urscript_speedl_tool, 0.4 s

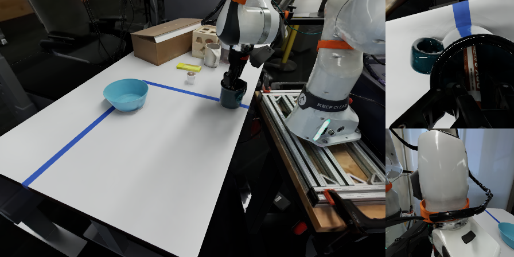R 162 450 751, -7 100 6, -57 1 -82, 33. Camera 521, 1 67 74, 100 -2 0

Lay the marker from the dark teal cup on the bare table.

speedl(in_tool([0.001, -0.001, 0.000, 0.00, 0.00, 0.00]), a=5)
rq_move(159)
